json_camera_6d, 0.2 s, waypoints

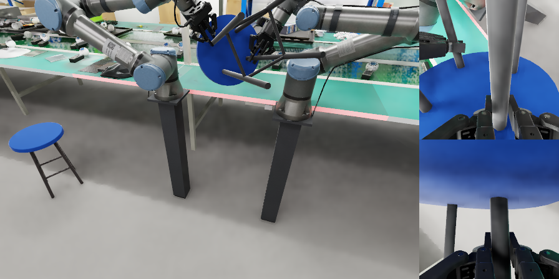R 190 -350 1022, -48 77 42, 85 29 45, 21. L 14 -406 956, 53 48 70, -71 70 6, 20. Camera 1304, -2 -80 -61
{"right": {"position": [0.190, -0.350, 1.022], "rotation": [-0.222, -0.571, 0.790, 0.848, 0.287, 0.445], "gripper": 0.021}, "left": {"position": [0.014, -0.406, 0.956], "rotation": [0.460, 0.529, -0.713, -0.710, 0.701, 0.061], "gripper": 0.020}}

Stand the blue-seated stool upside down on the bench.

{"right": {"position": [0.194, -0.355, 1.022], "rotation": [-0.191, -0.572, 0.798, 0.822, 0.352, 0.448], "gripper": 0.000}, "left": {"position": [0.025, -0.422, 0.960], "rotation": [0.429, 0.531, -0.731, -0.744, 0.667, 0.047], "gripper": 0.000}}
